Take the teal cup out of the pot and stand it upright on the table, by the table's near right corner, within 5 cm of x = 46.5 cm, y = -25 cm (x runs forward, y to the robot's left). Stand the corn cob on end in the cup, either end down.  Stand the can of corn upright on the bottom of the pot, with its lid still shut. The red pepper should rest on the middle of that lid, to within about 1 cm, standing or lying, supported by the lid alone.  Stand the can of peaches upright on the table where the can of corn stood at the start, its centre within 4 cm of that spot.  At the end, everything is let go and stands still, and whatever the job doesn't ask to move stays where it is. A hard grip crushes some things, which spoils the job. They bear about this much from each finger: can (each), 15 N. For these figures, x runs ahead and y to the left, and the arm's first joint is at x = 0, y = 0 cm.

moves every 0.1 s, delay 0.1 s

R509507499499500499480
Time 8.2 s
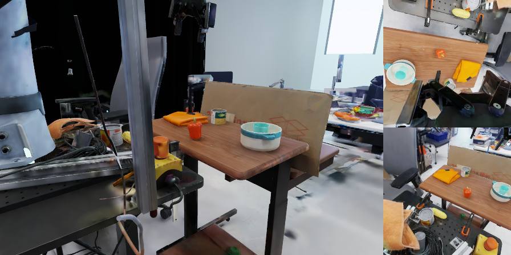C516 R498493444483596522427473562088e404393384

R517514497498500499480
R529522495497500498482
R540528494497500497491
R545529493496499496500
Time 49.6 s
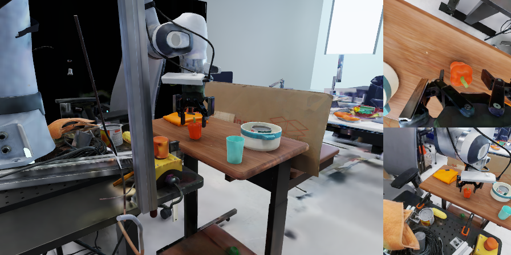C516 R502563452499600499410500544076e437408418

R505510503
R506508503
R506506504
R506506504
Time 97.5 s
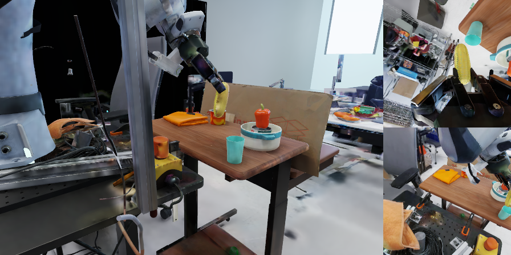C516 R524525406553568449542531585027e420396397

R523513490513518485490
R518517492512516486490
R514517494510514488490
R511516495508511491490
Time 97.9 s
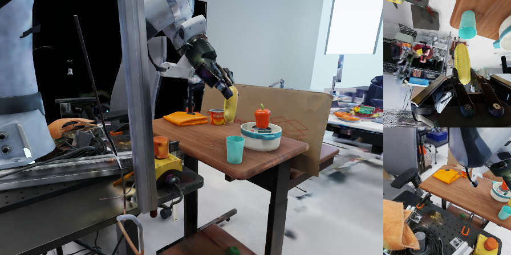C516 R528528404553567448561512578027e424397401

R510512496506508493490
R509510497504505495490
R508509497503503497490
R507509497502502498490
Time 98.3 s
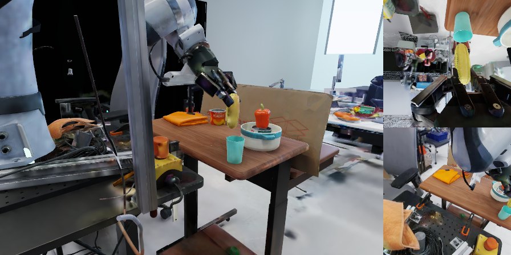C516 R529532404553566447568503573027e427399405

R507509496
R506507496501501498490
R506504496
R506502497
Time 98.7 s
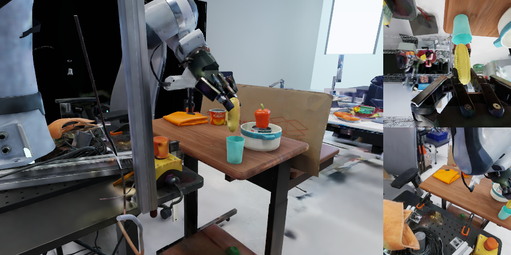C516 R529535404553566447570501571027e429400406

R506500498
R506499498
R505499498
R504499497
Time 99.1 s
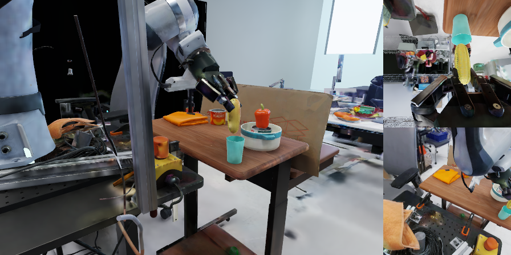C516 R530535404553566447570500571027e430401407

R503500498
R501500499
R500500500
hold
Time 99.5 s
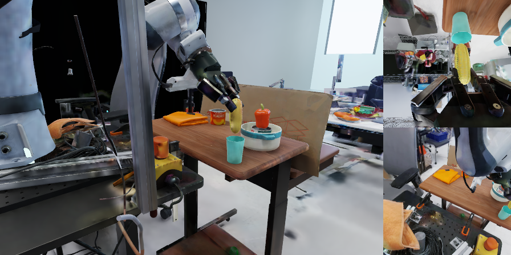C516 R531535403554566448570500571027e430401407

hold
R501509501
R503518501
R503527501
R503531500
R503526500
R503523500
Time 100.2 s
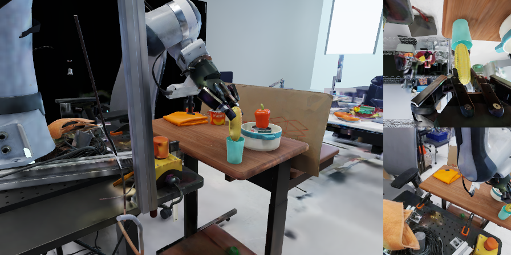C516 R531541403554566448570500572027e434403411

R503518501
R502516502
R502513502
R502511502
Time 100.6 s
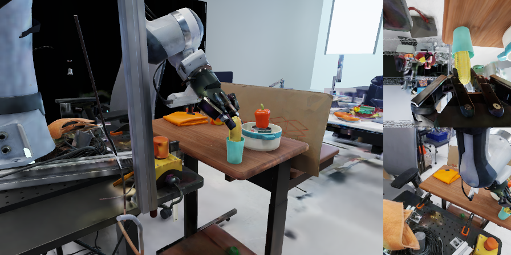C516 R531547403554566447570501572027e437407415

R501510502
R501510502
R500510502
R500508501
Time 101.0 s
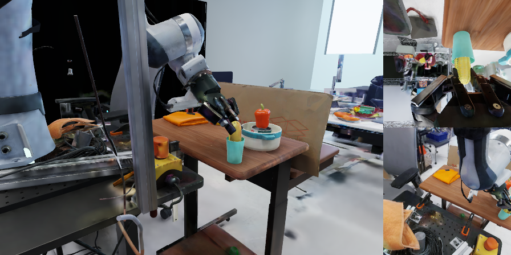C516 R531550403554566447570501572027e439409417

R500505501
R501503502
R501501502
R501500502
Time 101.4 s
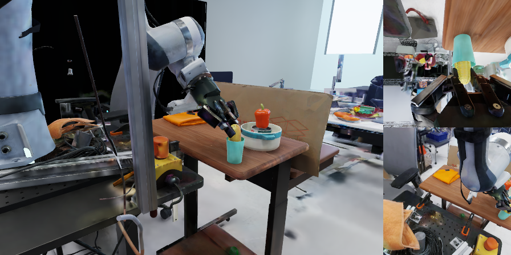C516 R531552403554566447570501572027e440410418

hold
hold
hold
hold
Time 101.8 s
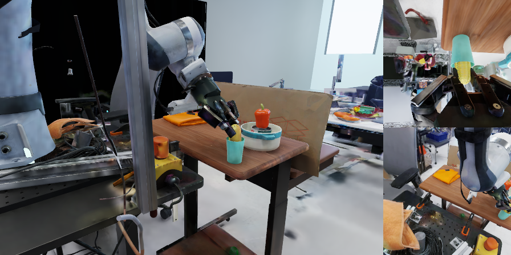C516 R531552403554566448570500572028e440410417

hold
R499499500500500500523
R499499500500500500523
R499499500500500500523
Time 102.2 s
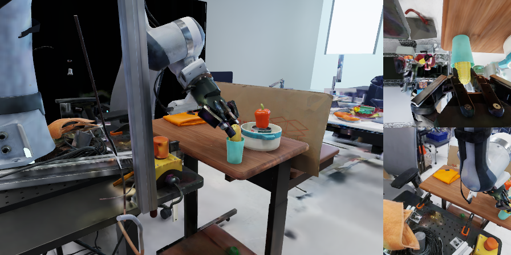C516 R531552403554566448570500572031e440410417

R499499500500500500516
R499499500500500500507
hold
hold
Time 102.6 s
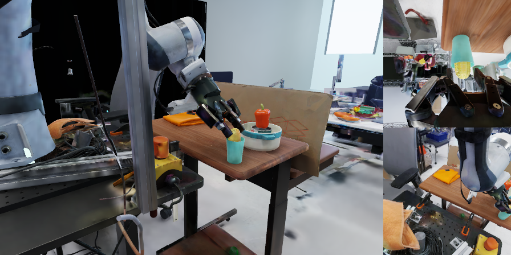C516 R531552403554566448570500572050e440410417

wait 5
R495493504
R490487509
R482477516
R475469520
R468463522
R465460523
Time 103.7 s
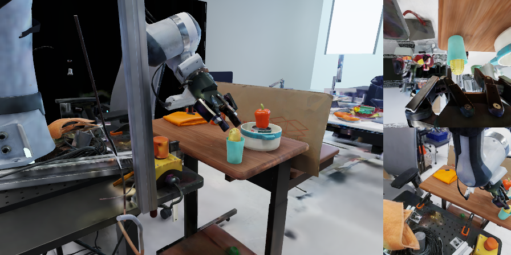C516 R529548409555566450569497572050e436407415

R466464518497501502500
R469468514497501503500
R476478505497501503500
R483487499498501503500
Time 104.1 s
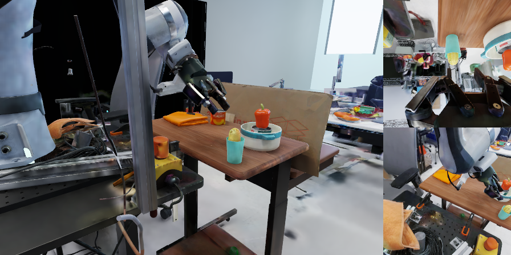C516 R522538416556566450569496572050e428401411

R488493495497501503500
R490497493497501503500
R492498494497501503500
R493498495497501503500
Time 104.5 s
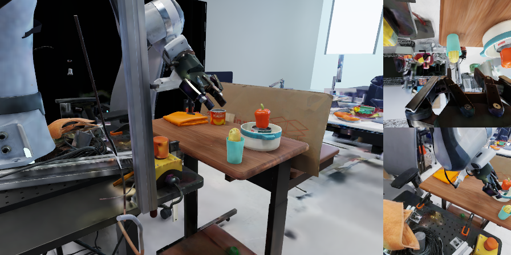C516 R520537417556566450569497572050e426400408

R494497496498501503500
R496497498
R498498499
hold
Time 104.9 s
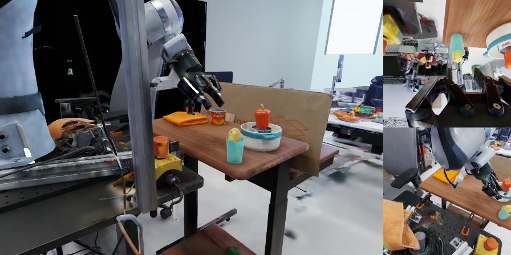C516 R519536416554566448569500572050e425399408

hold
hold
hold
hold
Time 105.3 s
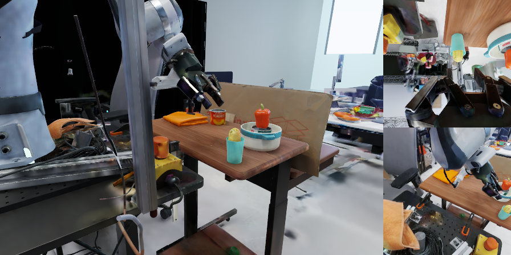C516 R518536415554567448570500572050e425399408

hold
hold
hold
hold
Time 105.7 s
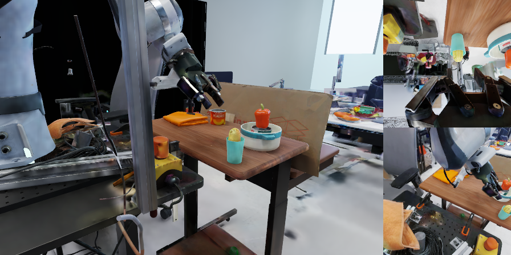C516 R518536415554566448570500572050e425399408

hold
hold
hold
hold
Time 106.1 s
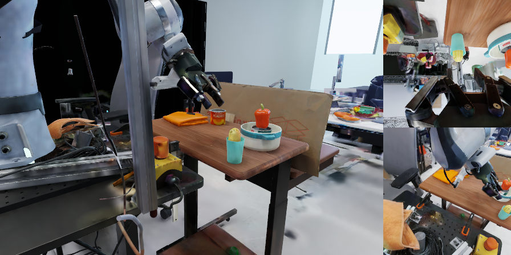C516 R518536415554566448570500572050e425399408

hold
hold
hold
hold
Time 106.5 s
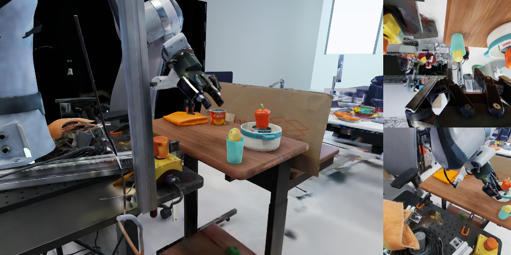C516 R518536415554566448570500572050e425399408

done
